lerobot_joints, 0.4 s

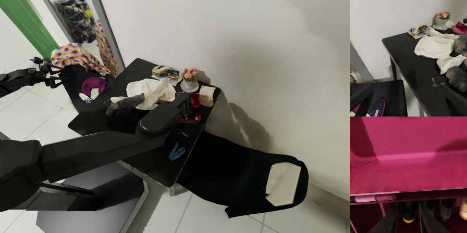R joints -66 31 85 -29 -75 24 64, 581 -375 27, 4 0 -100, 40 -92 2, 28. L joints -8 -57 -5 118 55 -4 -24, 393 281 208, 81 -47 -34, -50 -87 0, 92. Camera 129 -572 805, 46 25 -85, 48 -88 0
{"right_j1.pos": -66.1, "right_j2.pos": 30.9, "right_j3.pos": 84.6, "right_j4.pos": -28.7, "right_j5.pos": -75.4, "right_j6.pos": 23.5, "right_j7.pos": 64.4, "right_grip.pos": 28, "left_j1.pos": -7.9, "left_j2.pos": -56.8, "left_j3.pos": -5.2, "left_j4.pos": 118.0, "left_j5.pos": 55.0, "left_j6.pos": -4.0, "left_j7.pos": -23.8, "left_grip.pos": 92}

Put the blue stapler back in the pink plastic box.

{"right_j1.pos": -71.3, "right_j2.pos": 41.6, "right_j3.pos": 82.0, "right_j4.pos": -51.8, "right_j5.pos": -79.0, "right_j6.pos": 3.7, "right_j7.pos": 76.0, "right_grip.pos": 27, "left_j1.pos": -7.9, "left_j2.pos": -56.8, "left_j3.pos": -5.2, "left_j4.pos": 118.0, "left_j5.pos": 55.0, "left_j6.pos": -4.0, "left_j7.pos": -23.8, "left_grip.pos": 93}
